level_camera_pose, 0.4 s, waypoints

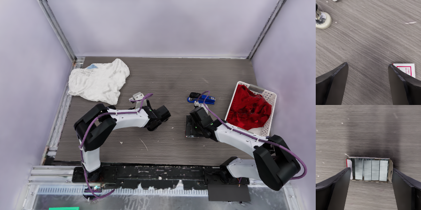R 176 921 378, -11 86 49, 99 12 1, 65. L -108 891 469, -45 51 73, 86 1 52, 61. Camera 948, -1 86 50, 100 1 0
R544730345489586549599512501065 L473723367455551573586501552061

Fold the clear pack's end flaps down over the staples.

R544731344491587549600510501064 L473723367455550574586501552062
